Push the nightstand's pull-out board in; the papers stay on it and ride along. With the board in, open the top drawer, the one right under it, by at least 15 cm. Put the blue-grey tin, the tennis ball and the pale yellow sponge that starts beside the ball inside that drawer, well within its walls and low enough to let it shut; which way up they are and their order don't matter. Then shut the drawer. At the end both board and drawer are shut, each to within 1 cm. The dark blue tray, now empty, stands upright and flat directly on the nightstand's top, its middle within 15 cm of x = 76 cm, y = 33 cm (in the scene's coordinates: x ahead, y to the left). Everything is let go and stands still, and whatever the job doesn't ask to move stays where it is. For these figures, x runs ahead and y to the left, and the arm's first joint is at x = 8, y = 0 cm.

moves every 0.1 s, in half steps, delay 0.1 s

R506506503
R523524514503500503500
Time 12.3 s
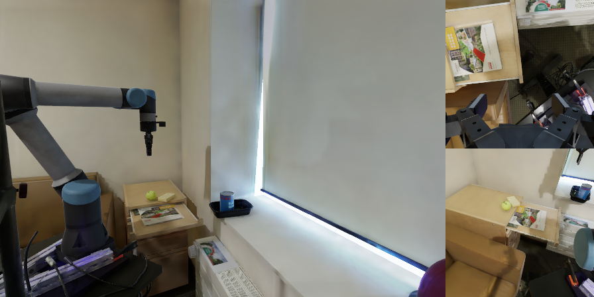C508 R410548510499600499535499406085

R549552525503502506500
R577590538507504510500
R606630546509506514500
R630670547512506517500
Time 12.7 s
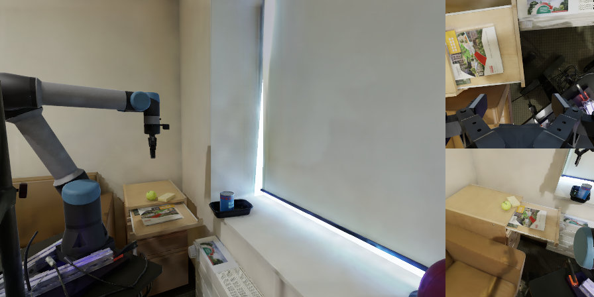C508 R417554514497600501534502406085

R645706543515508520500
R615670528513506515500
R615692516516506515500
R612710502517508517500
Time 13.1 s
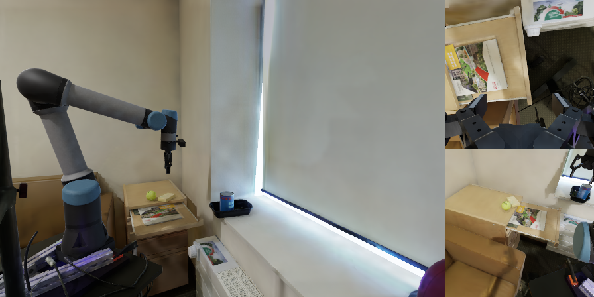C508 R433576519490599507531510405085

R612740488522510518500
R585694484517508514500
R574706472520508514500
R559708459521510512500
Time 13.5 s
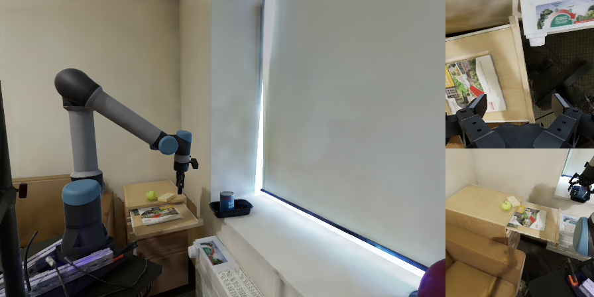C508 R446601518485598515527519406085

R547718451524510512500
R533718443526512511500
R514704442527512509500
R499680443526512508500
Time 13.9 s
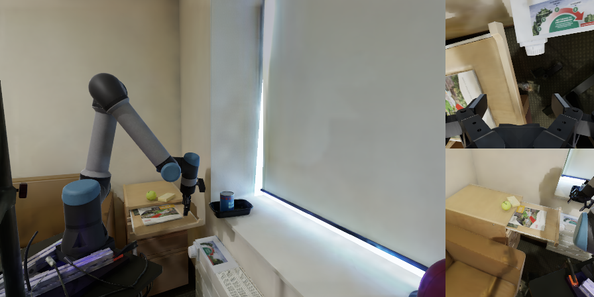C508 R452623514482595524522528407085

R488650449523510505500
R481616459518508504500
R481582471514506503500
R483552481509504503500
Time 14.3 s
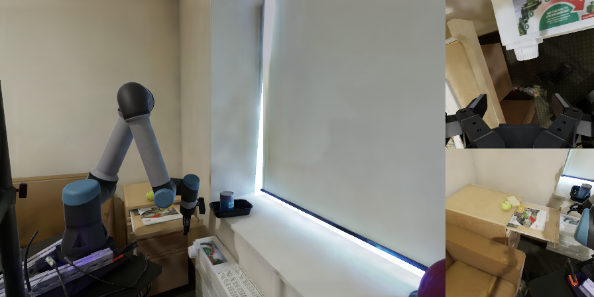C508 R452643507481592535517538409085

R487530488506502503500
R490516493
R491510497
R493506499
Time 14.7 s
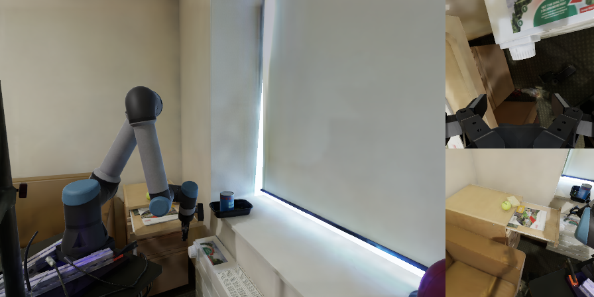C508 R452647506481591537517540410085

R493504499
R493502499
R496502499
hold
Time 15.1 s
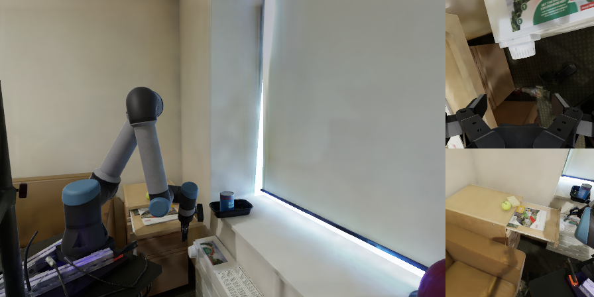C508 R451647506480591537516541410085

hold
hold
hold
R499502504500500500460
R499504507500500500460
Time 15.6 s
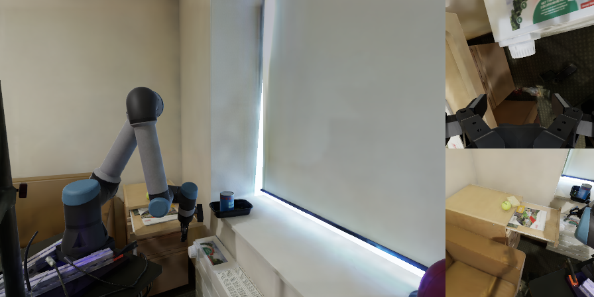C508 R451647506480591537516541410085

R493504516500500500460
R491504524
R488502533500500500460
R487502540500500500460
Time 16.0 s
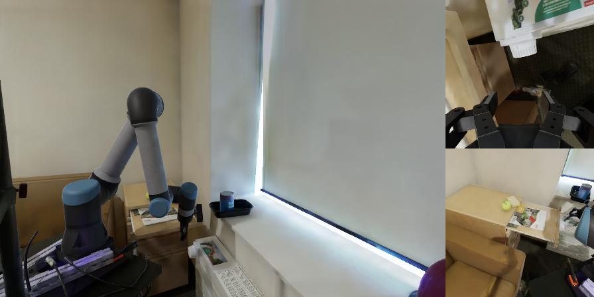C508 R450648508480591537516541410045

R485500544499500499460
R485500547500500497460
R487500548500500497462
R485500550501500499475
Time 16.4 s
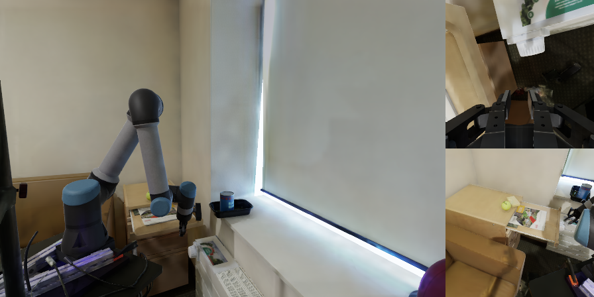C508 R447648513480591537516540410010

R487500551500500500490
R489500543500500500495
R489500543
R489500543
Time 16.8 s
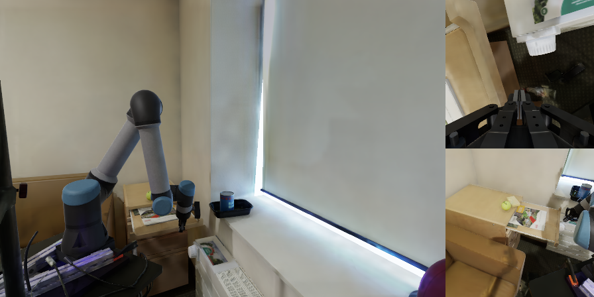C508 R446648518480591537516540410001

R488502544
R488502547
R487502548
R488500550
